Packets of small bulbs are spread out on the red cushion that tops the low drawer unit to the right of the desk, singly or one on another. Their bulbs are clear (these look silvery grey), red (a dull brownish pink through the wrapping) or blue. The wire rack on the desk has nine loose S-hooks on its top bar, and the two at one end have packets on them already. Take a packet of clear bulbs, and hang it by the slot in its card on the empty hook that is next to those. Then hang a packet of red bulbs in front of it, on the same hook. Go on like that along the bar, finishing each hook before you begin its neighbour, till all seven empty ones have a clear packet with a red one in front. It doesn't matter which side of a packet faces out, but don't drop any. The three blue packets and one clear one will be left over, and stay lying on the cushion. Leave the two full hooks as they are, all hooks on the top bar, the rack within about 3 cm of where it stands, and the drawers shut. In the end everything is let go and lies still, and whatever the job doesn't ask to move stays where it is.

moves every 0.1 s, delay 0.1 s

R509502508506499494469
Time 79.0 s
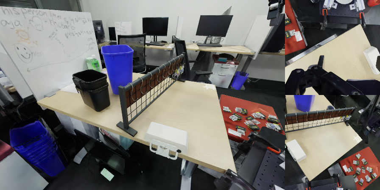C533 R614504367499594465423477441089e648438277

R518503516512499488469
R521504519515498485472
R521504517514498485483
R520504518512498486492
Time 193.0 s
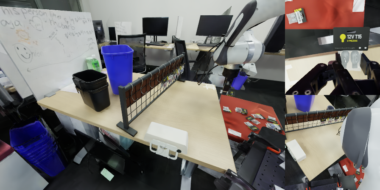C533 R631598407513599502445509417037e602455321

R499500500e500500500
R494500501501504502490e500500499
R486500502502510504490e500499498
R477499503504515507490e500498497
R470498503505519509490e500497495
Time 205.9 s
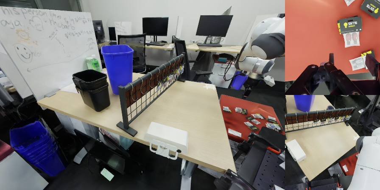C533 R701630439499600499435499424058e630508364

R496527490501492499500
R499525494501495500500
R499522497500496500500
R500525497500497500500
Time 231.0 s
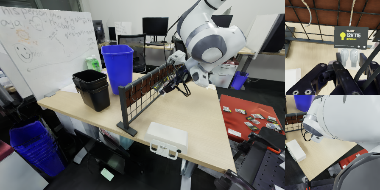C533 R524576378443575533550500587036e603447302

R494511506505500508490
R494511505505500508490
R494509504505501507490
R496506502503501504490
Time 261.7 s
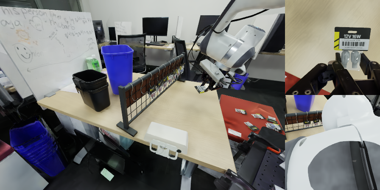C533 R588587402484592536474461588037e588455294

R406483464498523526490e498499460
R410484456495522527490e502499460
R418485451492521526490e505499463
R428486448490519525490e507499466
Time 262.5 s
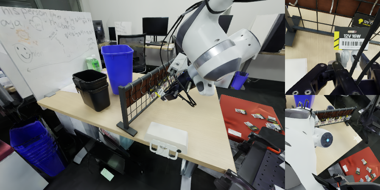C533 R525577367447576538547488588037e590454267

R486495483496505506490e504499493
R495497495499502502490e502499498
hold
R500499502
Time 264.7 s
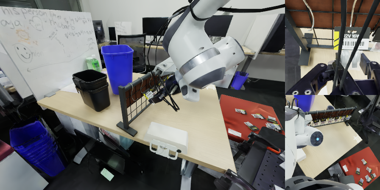C533 R510579363442572538554500584037e583460263

R495509505503500505490
R495506504503500505490
R497503503503500503490
R497502502503500503490
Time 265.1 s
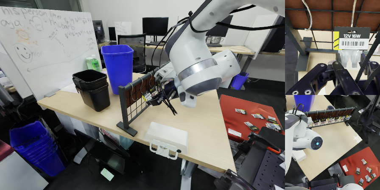C533 R508582364438567540554500584037e579466260

R495502503503500504490
R494503504503500505490
R496504505503500504490
R498501502e495514487
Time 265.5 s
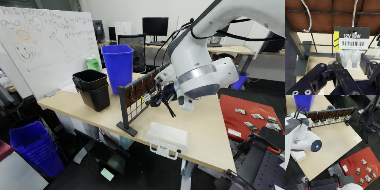C533 R506584366435563542554500584037e576471257

Re498510490
hold
hold
R500499502
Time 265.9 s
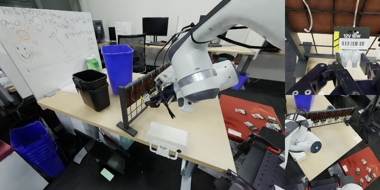C533 R506584366434561543554500584037e575474254

hold
hold
hold
hold
hold
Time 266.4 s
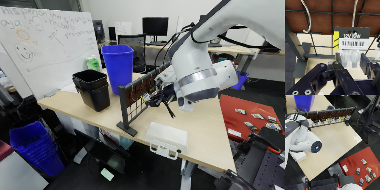C533 R506584366434561543554500584037e575474254

hold
hold
R500499500500500500515
R500499500500500500515
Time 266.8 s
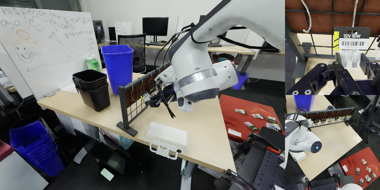C533 R506584366434561543554500584037e575474254

R500500500500500500515
R500500500500500500506
hold
hold
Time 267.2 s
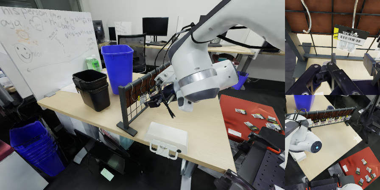C533 R506584366434561543554500584052e575474254

hold
hold
hold
hold
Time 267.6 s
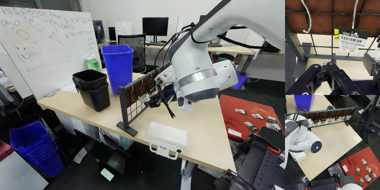C533 R506584366434561543554500584052e575474254

hold
R508494496500500500506
R515487492500499500506
R526477487502493499505
R531472487505488499500
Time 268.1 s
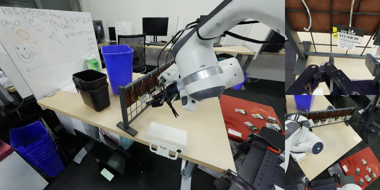C533 R508582365434561543554499584058e577472253

R539468491506485500500e534473490
R542467493507483500500e536476489
R544466495508483500500
R545466498509483501500
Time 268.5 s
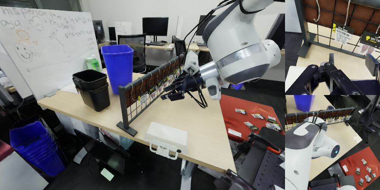C533 R525568361426559534533488594058e591461248

R538472501507486501500
R531478502506489501500
R514489501504494500500
R504496499e504497500
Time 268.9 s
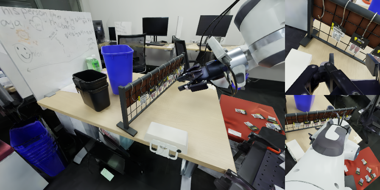C533 R539557362420555526516479596058e599457246

R499501498e504496503
hold
hold
hold
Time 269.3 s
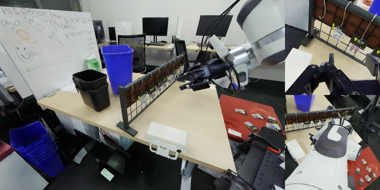C533 R539557361420555525515478596058e599457246

hold
R501501502e500499503
R502501505502499498500e497500503
R503502510504498496500e493502505
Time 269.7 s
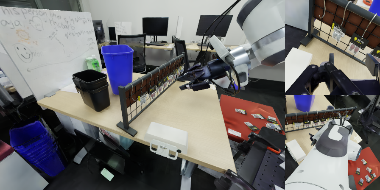C533 R540557362420555525515477596058e599456247

R503503515506497494500e488503507
R505505520509496493500e484505509
R508506525510496491500e481507511
R512507529511495488500e478508513
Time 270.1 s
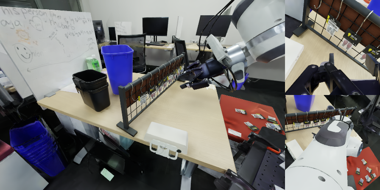C533 R542558368424559527508466594058e595457250

R514508533512493486500e476509516
R517511536513492485500e474510521
R521514539513491484500e473511527
R525516541513490482500e473512530
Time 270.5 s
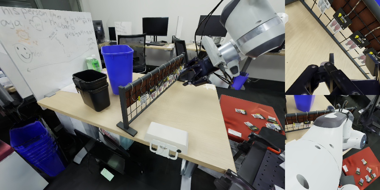C533 R549562382434569532489450586058e586460258

R529517543512488480500e474513535
R535521544510487479500e475513540
R539523545509487479500e478514545
R544525545508486478500e481514549
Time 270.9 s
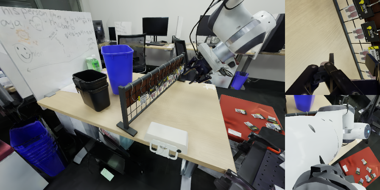C533 R563569399450580534458444572058e577465273

R549527543506484478500e485515552
R553529542504483478500e490516556
R558531541502482479500e495516560
R560533537500481480500e501516560
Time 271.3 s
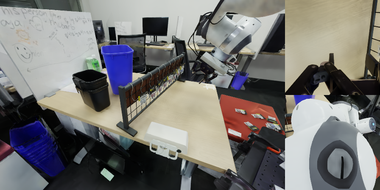C533 R586579416470590531426458553058e572470294

R562534534498481482500e507517560
R566535531497481483500e513517560
R568535527496480485500e520516560
R567535522495479487500e526516557
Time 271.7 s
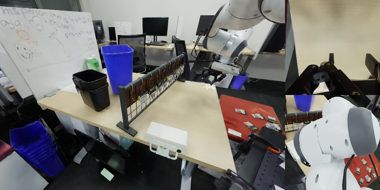C533 R610591427486596524408478532058e575476315

R566535518494480489500e531516554
R566535515494480490500e535517551
R565535513494480492500e539517547
R563533509494481495500e543516542
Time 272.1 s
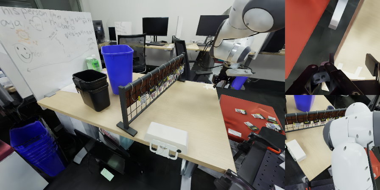C533 R642606435498599512400498499058e590483339

R561531507494482497500e546515538
R558529504495482498500e547514532
R554528503495483498500e546514527
R550526501496484499500e545514522
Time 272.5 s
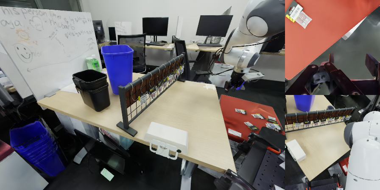C533 R668617436501600504404502472058e608488353

R547523500497486500500e543513518
R544520499498487501500e541511514
R540519498498488501500e538511510
R534516499499490501500e534510508
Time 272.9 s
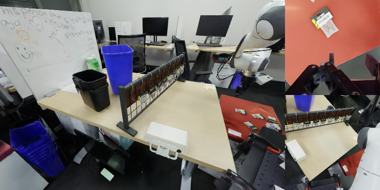C533 R688625435501600500412501452058e625493360

R529514498500491500500e530508505
R524512498500493500500e525506503
R517510498500495501500e520506502
R512508499500496501500e514506502
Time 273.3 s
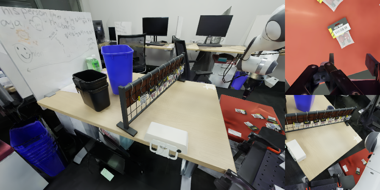C533 R701629434501600500419501441058e637495361

R506506499e508504501
R500505499e503503501
R498504500
R498504499
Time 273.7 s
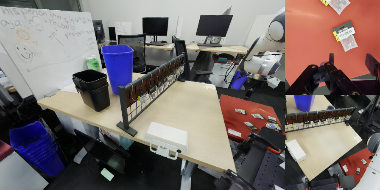C533 R704630434500600500421501439058e640496361

R499504499
R499504499
R499504499
R499503500
R499501500
